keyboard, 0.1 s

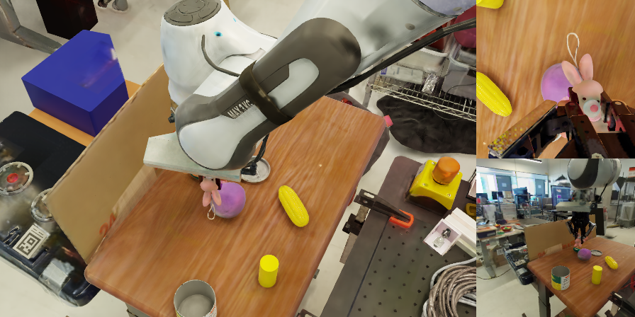R -46 695 510, 2 100 1, -98 2 20, 25. Camera 797, 0 78 63, 100 0 0

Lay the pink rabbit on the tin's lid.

> d4 f1 w6 q4 x25
